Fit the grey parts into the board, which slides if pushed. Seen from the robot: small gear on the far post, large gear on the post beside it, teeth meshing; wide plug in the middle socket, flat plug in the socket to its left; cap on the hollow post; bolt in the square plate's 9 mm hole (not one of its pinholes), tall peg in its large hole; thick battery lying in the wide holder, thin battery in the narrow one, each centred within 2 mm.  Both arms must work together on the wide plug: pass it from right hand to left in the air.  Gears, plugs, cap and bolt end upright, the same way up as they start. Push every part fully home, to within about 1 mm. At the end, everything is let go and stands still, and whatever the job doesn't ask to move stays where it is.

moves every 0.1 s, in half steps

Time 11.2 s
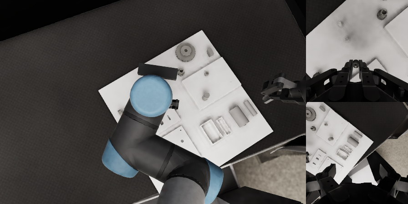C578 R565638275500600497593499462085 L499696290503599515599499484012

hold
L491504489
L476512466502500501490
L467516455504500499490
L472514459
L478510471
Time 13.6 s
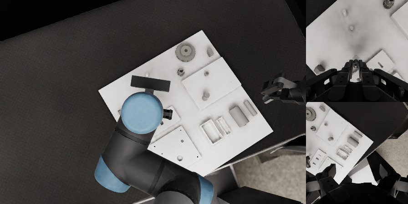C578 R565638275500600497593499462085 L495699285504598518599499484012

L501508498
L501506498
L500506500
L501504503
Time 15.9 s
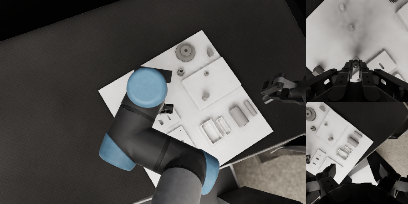C578 R565638275500600497593499462085 L495701286501600503599500484012

L500500500500500500514
L499502497500500500513
L499502497500500500513
L499500497500500500513
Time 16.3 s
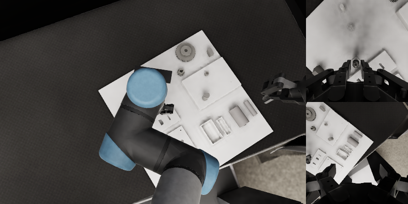C578 R565638275500600497593499462085 L495701286501600503599500484021

L501482498
L500464500
L494454500500484500500
L487448502500468500500
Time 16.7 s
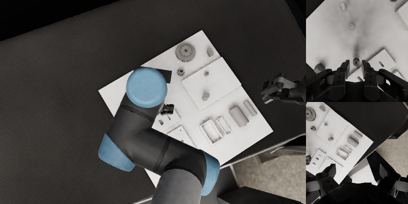C578 R565638275500600497593499462085 L495699285500600502599500485025

L476450502498452499500
L470454502498442499500
L465456503498438499500
L463458502499436497500
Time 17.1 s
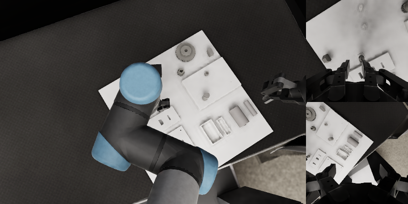C578 R565638275500600497593499462085 L492695285500600501600500507025

L461460502499434497500
L461462502499434497500
L460462501498434499500
L460462501498434499500
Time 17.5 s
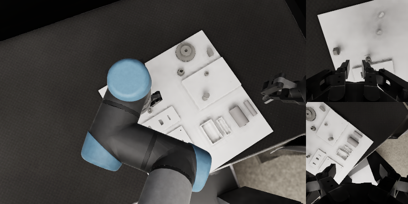C578 R565638275500600497593499462085 L487692285500600500594500533025

L470468502500450500500
L480476504501464498500
L488482504503480499500
L494486504503490499500
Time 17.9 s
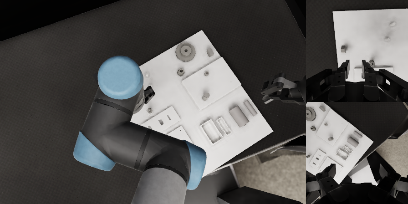C578 R565638275500600497593499462085 L484690285500600499587501548025

L499486504
L501488504
L501490503
L501492503
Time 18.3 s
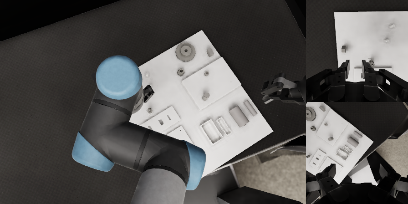C578 R565638275500600497593499462085 L483689285500600500586500550025

L501496503
hold
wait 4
L479522499
L442558497498496499500
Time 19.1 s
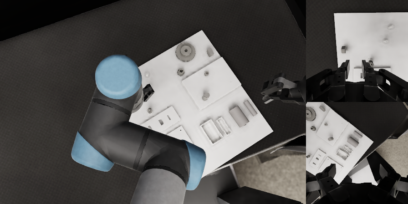C578 R565638275500600497593499462085 L483688285500600500586499550025

L423578495
L430570493
L449552493
L470532494
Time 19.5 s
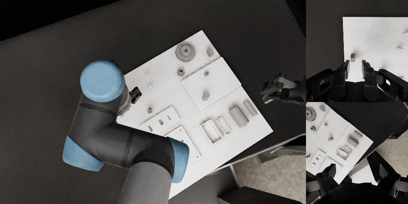C578 R565638275500600497593499462085 L476695285501600500586499551025

L485520495
L493512496
L497508497
L499504497
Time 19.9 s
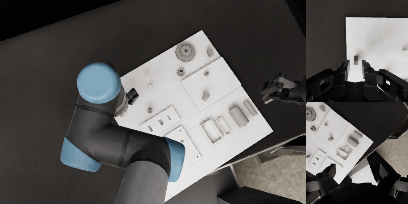C578 R565638275500600497593499462085 L474698285501600500586499552025

hold
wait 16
L500512500
L500534500
L500544500
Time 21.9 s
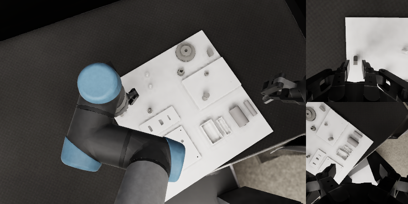C578 R565638275500600497593499462085 L474698285501600500586499552025

L501542498
L499534496
L499524496
L499516496
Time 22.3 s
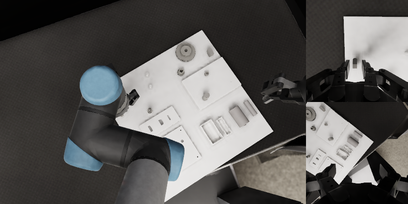C578 R565638275500600497593499462085 L474702285501600500586499552025

L499512496
L499510496
L499508496
L499506496
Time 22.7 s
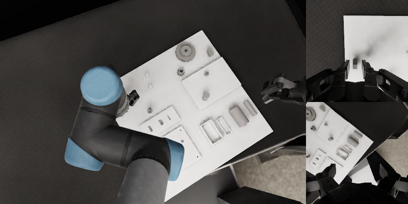C578 R565638275500600497593499462085 L474703285501600500586499552025

L499504497
hold
hold
hold
hold
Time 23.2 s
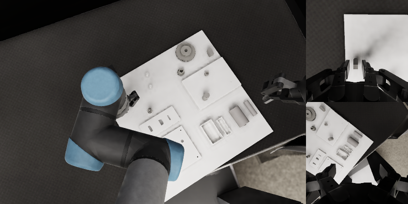C578 R565638275500600497593499462085 L474703285501600499586500552025

L500498500502498501475
L500498500500498500475
L500498500500498500475
L500498500500500500476
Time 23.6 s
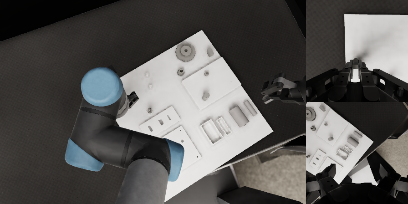C578 R565638275500600497593499462085 L474703285501600500585500552010

L500498500500500500490
L500498500500500500491
L500498500500500500491
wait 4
L499494502
L499490502
L515474494502500488491
L530462487501500477491
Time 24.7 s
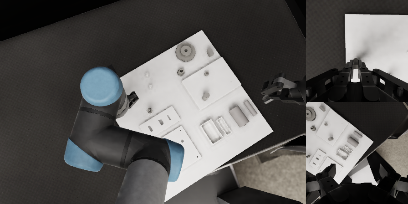C578 R565638275500600497593499462085 L474702284502600500585499552009

L546452477501498465491
L557450469500498456491
L563450464502498452491
L566450461500498449491
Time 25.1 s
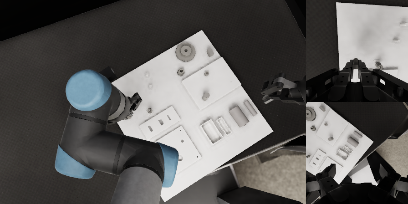C578 R565638275500600497593499462085 L479697282515599500584487553009

L550462471500498462491
L535474478501500473491
L519486487501500485491
L509494492501500492491
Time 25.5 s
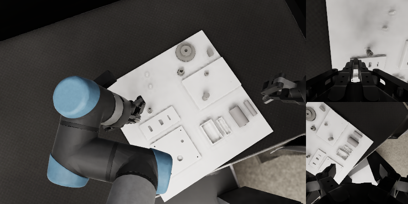C578 R565638275500600497593499462085 L485692279530595500581474553009

L503498497
hold
hold
hold
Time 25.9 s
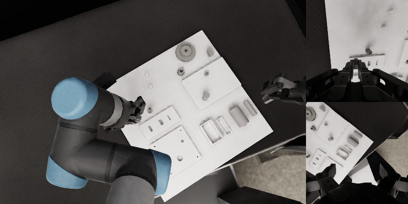C578 R565638275500600497593499462085 L486692278532595501580473553009

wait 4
L520518490
L555546468503498503491
L572560457
L564554461
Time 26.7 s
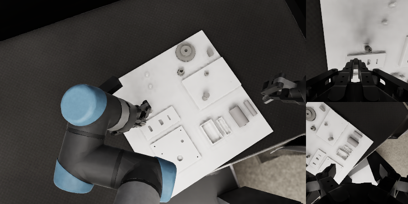C578 R565638275500600497593499462085 L490696276532595502580472553009

L546538471
L525524481
L514512490
L506508496
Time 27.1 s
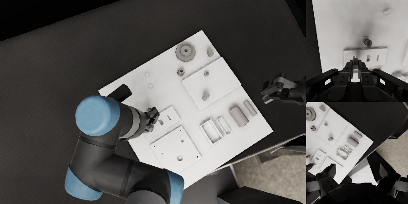C578 R565638275500600497593499462085 L495699273531595503580472554009

L503506497
L503504499
hold
hold
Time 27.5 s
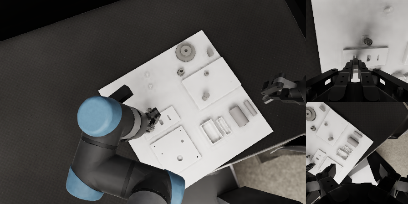C578 R565638275500600497593499462085 L495700273531595502580473554009

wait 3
L497504501
L499508502
L499508502
L499510502
L500510500
L498508499
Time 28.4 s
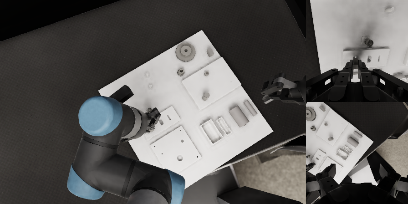C578 R565638275500600497593499462085 L495701273531595502580473554009

L498506499
hold
hold
L498502499499502502491
L496502499
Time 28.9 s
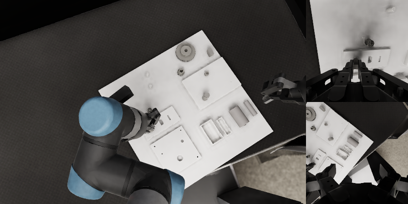C578 R565638275500600497593499462085 L495701273531595502580473554009

L496502499498502506491
L494502498496502507491
L496502501494502511491
L497502501491502514491
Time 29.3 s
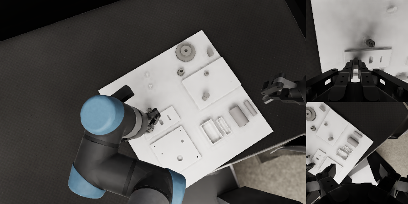C578 R565638275500600497593499462085 L495702273529596501581475553009

L499500504490502516491
L498500506490502518491
L499500504491502514491
L499502504497502516491
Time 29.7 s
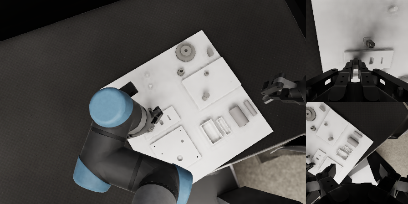C578 R565638275500600497593499462085 L495702273523597497583482553009

L499502502501502517491
L502504501502502520491
L502502501503500522491
L502502501505500523491
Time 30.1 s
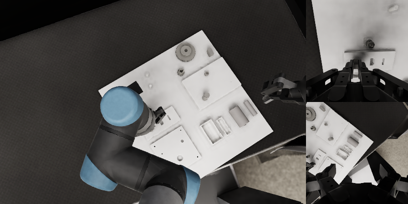C578 R565638275500600497593499462085 L495702273516599497585488552009

L503500499505500523491
L503500499507500523491
L503500499507500523491
L503500499507500523491
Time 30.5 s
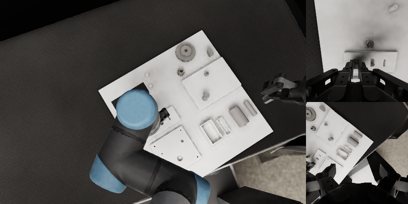C578 R565638275500600497593499462085 L496703273506600499585495552009

L503498499504500518491
L503498499504500512491
L500496500502500507491
hold
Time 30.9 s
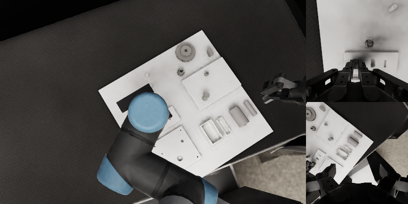C578 R565638275500600497593499462085 L496703273500600501586499552009

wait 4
L500500500
L502502501
L502504501
L500506500
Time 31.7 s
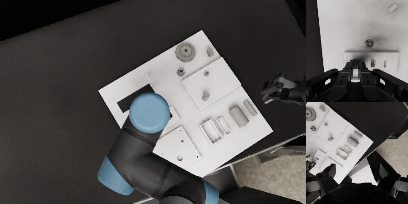C578 R565638275500600497593499462085 L496703273499600501586500552009

L500504500500500500514
L500502500500500500512
L500500500500500500512
L500500500500500500512
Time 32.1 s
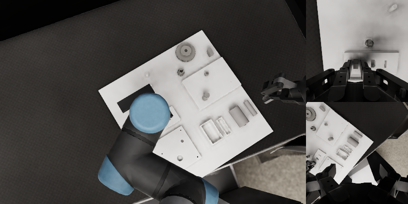C578 R565638275500600497593499462085 L496703273499600501586500552020

L500484500
L501468498
L465442497500484500507
L430418495501468498507
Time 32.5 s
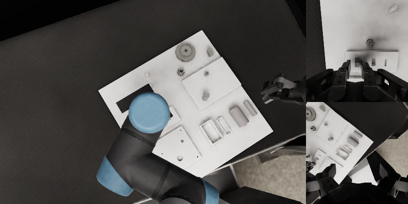C578 R565638275500600497593499462085 L494701272499600501585501553022

L394404496501454498507
L369396494501444498506
L355394493501438498500
L386416493501452498500
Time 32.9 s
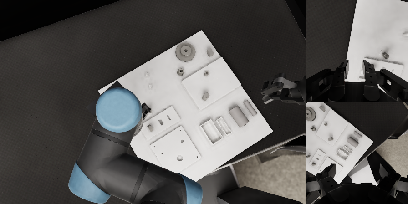C578 R565638275500600497593499462085 L480690272499600500572501570028

L384416492501450498500
L380414493501448498500
L367406493501444498500
L355400491501438498500
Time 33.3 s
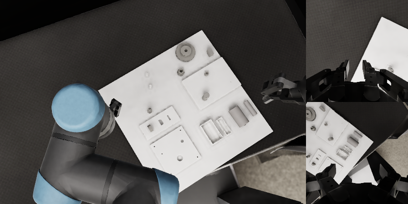C578 R565638275500600497593499462085 L465680271499600500555501583028

L347396490501436498500
L382418492501450498500
L381418491503450499500
L378416492503450499500
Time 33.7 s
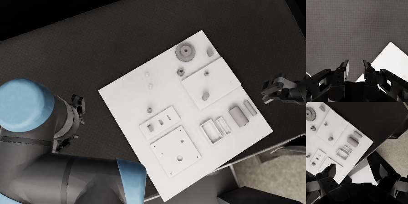C578 R565638275500600497593499462085 L449670269499600499535501594028

L365408492503444499500
L353400490501440498500
L384420492501452498500
L420442494501466498500
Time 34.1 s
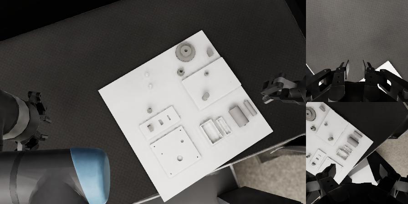C578 R565638275500600497593499462085 L434660268500600499513501599028

L454464497501480498500
L477480499501490498500
L489488501
L495492503
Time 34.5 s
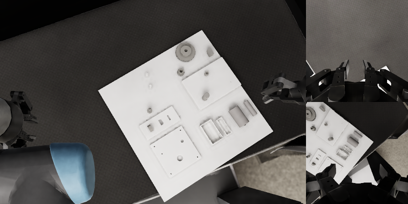C578 R565638275500600497593499462085 L429657268500600499507501600028

L499496502
hold
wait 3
R495508509
R483534532500506500500
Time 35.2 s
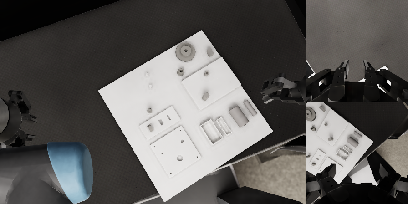C578 R565638276500600497593499462085 L429657268501600500506500600028

R464572564501512498500
R438618591503518499500
R409664606503524499500
R384700606503528499500
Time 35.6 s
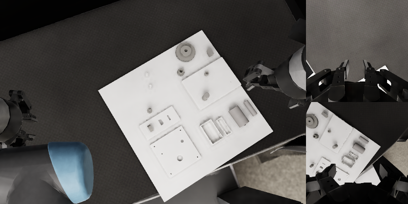C578 R559650285500600498590499456085 L429657268501600500507500600028

R403664579503522499500
R394676563503524499500
R393674542503522499500
R395668528503522499500
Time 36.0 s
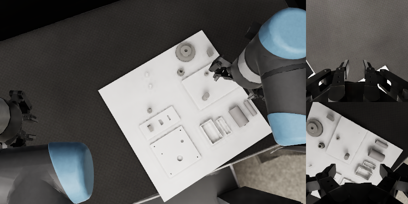C578 R546671295500600500585500447085 L429657268501600500507500600028

R413640515500518500500
R439598505500512500500
R464562500500508500500
R482534498
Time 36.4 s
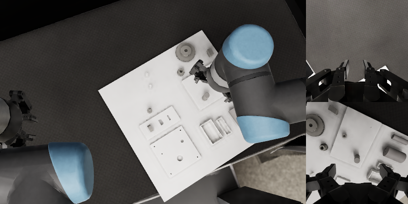C578 R538684296500600500582500442085 L429657268501600500507500600028

R491518497
R495510496
R497506497
R499504497
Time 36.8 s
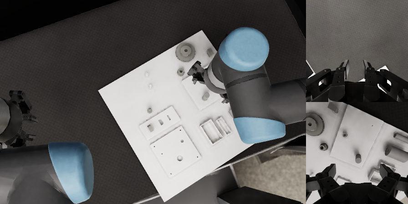C578 R537686296500600500581500442085 L429657268501600500507500600028

hold
hold
hold
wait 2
R500504500500500500460
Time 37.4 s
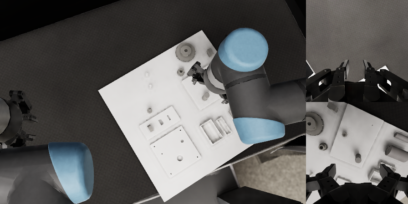C578 R537686296500600500581500442085 L429657268501600500507500600028

R500510500500500500460
R502514501500500500460
R502518501
R502520501500500500462
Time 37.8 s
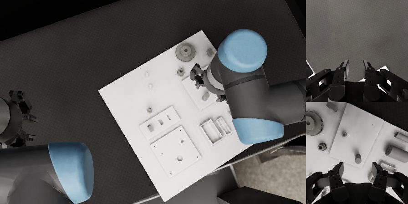C578 R537688296500600500581500442050 L429657268501600500507500600028

R503520499500500500476
R503520499500500500487
R502520501500500500487
R502522501
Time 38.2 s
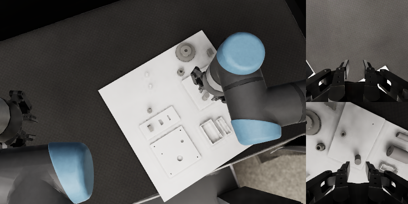C578 R537690295500600500581500442032 L429657268501600500507500600028

R502524501
R502524501
R502524501
R501522503
